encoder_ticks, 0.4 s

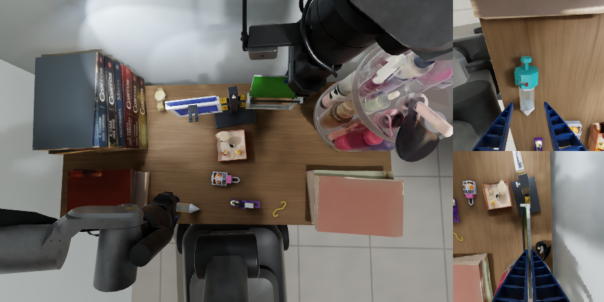R joints -104 -51 95 -63 63 -73 37, 492 -155 269, 2 15 -99, 100 -9 0, 4. L joints -68 58 -98 -130 51 62 -90, 202 145 59, 0 -4 -100, 99 -12 1, 44. Camera 319 -39 700, 7 4 -100, -5 -100 -5
868,1466,3127,1328,2765,1212,2472,4,1278,2713,932,566,2626,2757,1020,44

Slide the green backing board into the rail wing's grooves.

910,1484,3139,1330,2779,1258,2468,0,1278,2713,932,566,2626,2757,1020,45
